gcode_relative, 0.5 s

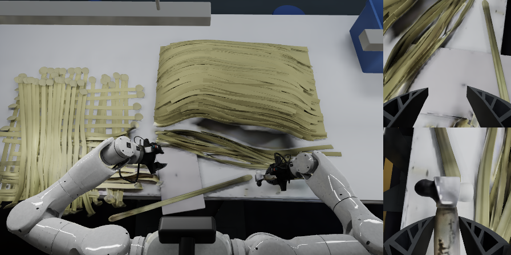R 302 -363 73, -1 39 -92, 100 5 1, 30. L 355 121 177, 16 -52 -84, -96 -29 0, 60. Camera 56 -13 1200, 40 1 -92, 1 -100 -1

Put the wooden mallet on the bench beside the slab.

T1 G91 G1 X-17.1 Y-51.9 Z-40.6 A-0.3 B-0.1 C-0.1 S0.0
T2 G91 G1 X0.0 Y0.0 Z0.0 A0.0 B0.0 C0.0 S60.5
